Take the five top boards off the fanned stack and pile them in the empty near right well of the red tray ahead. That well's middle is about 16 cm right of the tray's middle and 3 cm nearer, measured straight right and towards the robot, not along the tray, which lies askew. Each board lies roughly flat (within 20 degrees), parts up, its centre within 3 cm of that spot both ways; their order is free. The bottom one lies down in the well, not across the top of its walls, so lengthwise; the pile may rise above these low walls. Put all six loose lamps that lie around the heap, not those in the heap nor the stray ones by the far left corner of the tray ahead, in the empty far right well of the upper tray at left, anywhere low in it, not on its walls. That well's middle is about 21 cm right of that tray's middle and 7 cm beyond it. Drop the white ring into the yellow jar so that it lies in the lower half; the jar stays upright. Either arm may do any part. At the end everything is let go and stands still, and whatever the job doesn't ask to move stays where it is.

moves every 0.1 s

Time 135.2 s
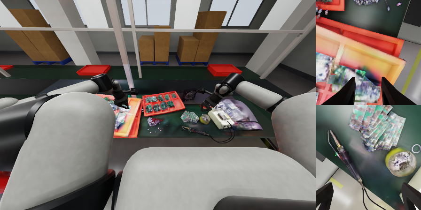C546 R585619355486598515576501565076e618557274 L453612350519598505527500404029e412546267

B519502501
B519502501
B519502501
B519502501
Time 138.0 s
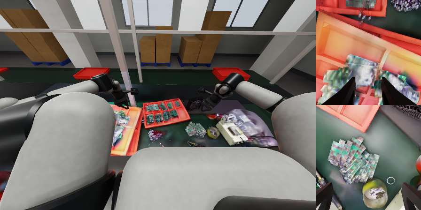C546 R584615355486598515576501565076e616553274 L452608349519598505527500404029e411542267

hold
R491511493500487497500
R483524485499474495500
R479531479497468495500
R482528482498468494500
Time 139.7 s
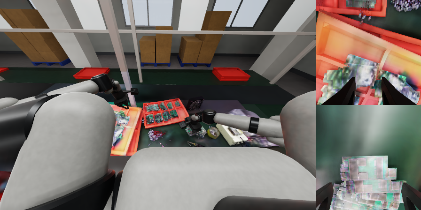C546 R564657337500600500470500595076e611558277 L452608349519598505527500404029e411542267

R495515498
R496511499
R496506500
R496505499
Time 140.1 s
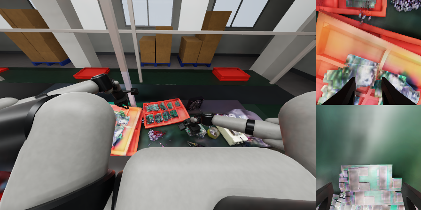C546 R564660336500600500470500595076e610561277 L452608349519598505527500404029e411542267

R496503499
R497502499
R497501500
R497501500
R497501500
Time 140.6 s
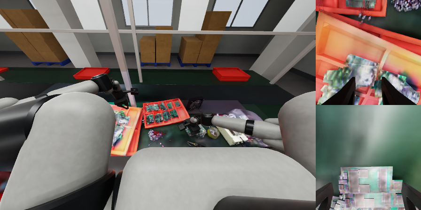C546 R564661336500600500469500595076e610561277 L452608349519598505527500404029e411542267

R497500500
hold
hold
hold
R498502499
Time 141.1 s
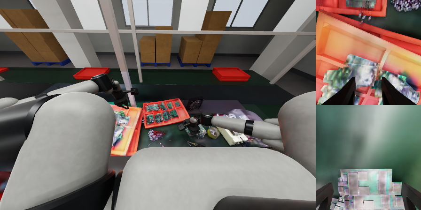C546 R563661336500600500469500595076e609561277 L452608349519598505527500404029e411542267

R497504498500499499500
R496506497
R496505498
R498508496
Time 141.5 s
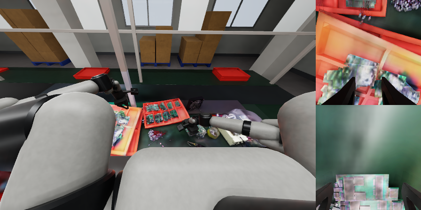C546 R562663337500600501468499595076e608563278 L452608349519598505527500404029e411542267

R500509496
R501507497
R500504498
R500503499
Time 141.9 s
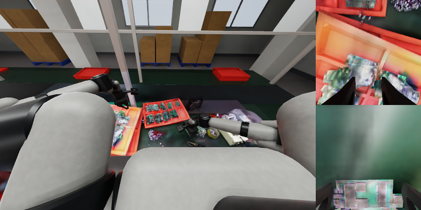C546 R562666336501600501469500595076e608564278 L452608349519598505527500404029e411542267

R499502499
R500502498
R500501499499500500481
R500501499499500500481
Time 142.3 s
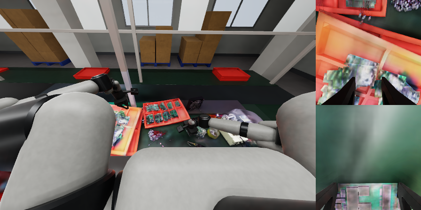C546 R562666336501600500469500595066e608565278 L452608349519598505527500404029e411542267

R499501498499500500491
R499501498499500500493
R499500499499500501493
R500500500500500500493
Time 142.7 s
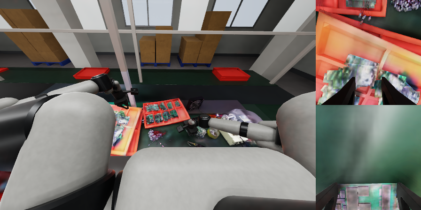C546 R562666336500600500468500595065e608565278 L452608349519598505527500404029e411542267

hold
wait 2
R500490499
R500481498
R500464500501502501490
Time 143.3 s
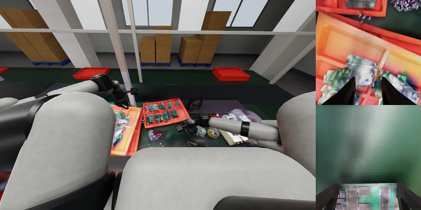C546 R560662336499600501468498595065e608563278 L452608349519598505527500404029e411542267

R507453501501504501490
R504460524502505501504
R501473545503505501500
R494486561503506502500
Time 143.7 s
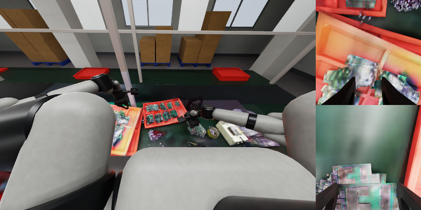C546 R562650347498600504474495597065e609559280 L452608349519598505527500404029e411542267

R486492562503504504490
R484497559502504504490
R485497556502503503504
R488503545502502502500
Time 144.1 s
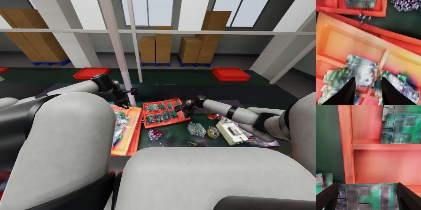C546 R558650370494600508480491598065e597565290 L452608349519598505527500404029e411542267

R489509533
R493520514500500501490
R496526504
R498522500500500501504
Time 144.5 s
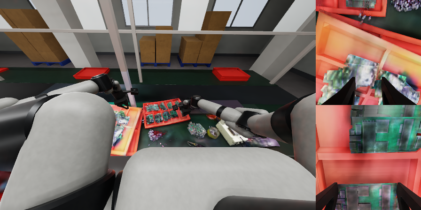C546 R556658376494599508480491598065e589570295 L452608349519598505527500404029e411542267

R499516499
R498505502501500500514
R499500503501500500513
R500497503501500500509
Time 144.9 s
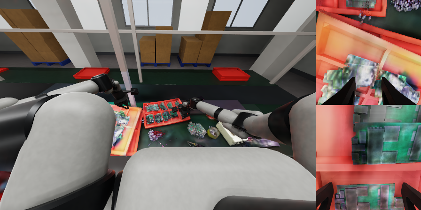C546 R556662376493599508480491598076e587571295 L452608349519598505527500404029e411542267

R501497503
R502497503
R501497503
R501497502
R501498501
hold
R501481499
R501464498
R508465481499499498500
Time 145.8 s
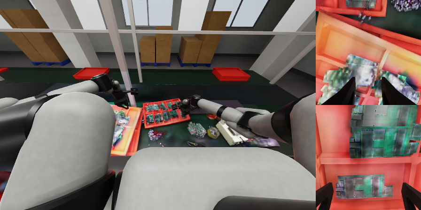C546 R554652376492599511480488597076e592568293 L452608349519598505527500404029e411542267

R517479463497497497500
R522496444494496496500
R526503438493497495500
R523502438494496496500
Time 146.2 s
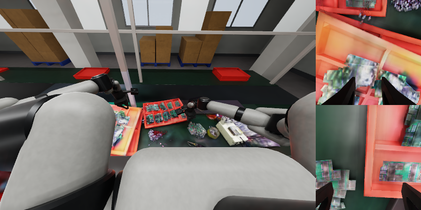C546 R560648357496600505473494596076e605560285 L452608349519598505527500404029e411542267

R521501442495496496500
R519505453496497497500
R515509463496498498500
R508518477497500499500
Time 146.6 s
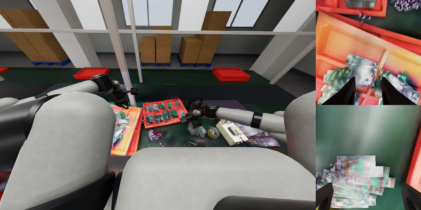C546 R566650342499600502469498595076e611555278 L452608349519598505527500404029e411542267

R502526486
R500527492
R497524493
R496515496
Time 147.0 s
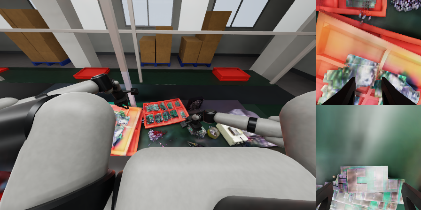C546 R567659340500600500469500595076e610559277 L452608349519598505527500404029e411542267

R498511496
R498507497
R498506497
R498504498
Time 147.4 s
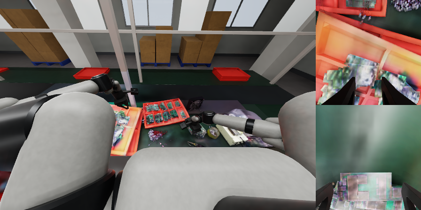C546 R567662339500600500469500595076e610561278 L452608349519598505527500404029e411542267

R498502498
R499501498
R499501498
R499501498
R499501498
R499501498
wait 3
R500502499500499500500
R500505498
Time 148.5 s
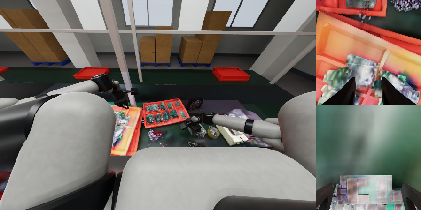C546 R567663339500600500468500595076e609562278 L452608349519598505527500404029e411542267

R500506498500499499500
R500507498
R499506499
R499504498
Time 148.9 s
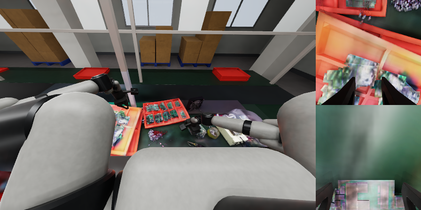C546 R567665339500600500468500595076e609563278 L452608349519598505527500404029e411542267

R499503499
R500502500
R500503500
hold
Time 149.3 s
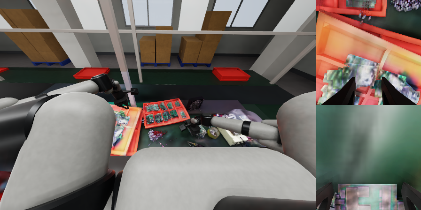C546 R567667338500600500468500595076e608564278 L452608349519598505527500404029e411542267

R500501500500499500481
R499500500500499500481
R500500500500500500490
R500499500500501500493
